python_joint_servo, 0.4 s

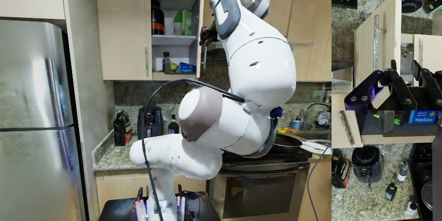R joints 18 -70 -30 -102 -4 105 -28, 210 -245 760, 91 22 -35, -23 97 0, 34. Camera -510 38 540, 98 -11 -18, -11 -99 0
arm.servo_j([0.320, -1.219, -0.518, -1.775, -0.063, 1.828, -0.496])
arm.gripper.move(0.034)

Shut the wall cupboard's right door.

arm.servo_j([0.598, -1.226, -0.695, -1.584, -0.019, 1.695, -0.687])
